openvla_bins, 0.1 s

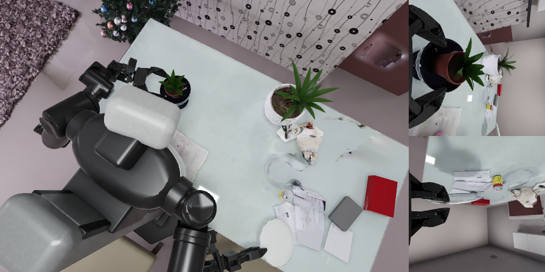R 232 448 938, 95 -17 26, 21 -27 -94, 14. L -167 -227 1126, 90 23 36, -16 96 -23, 92. Camera 1199, 0 -22 -97

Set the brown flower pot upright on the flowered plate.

131 124 125 128 128 127 0 130 129 129 128 128 128 255
